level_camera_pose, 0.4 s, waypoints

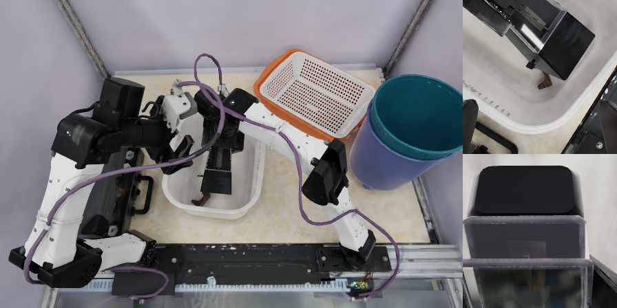R -62 784 457, -13 93 35, 98 17 -7, 63. L -142 608 357, 62 69 37, 52 -1 -86, 86. Camera 968, -3 88 48, 100 4 0
R484696364487593535598517493063 L465652339562569537552499414086

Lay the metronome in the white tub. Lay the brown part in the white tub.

R487703368496591542600503503023 L464649338565566537551499414087
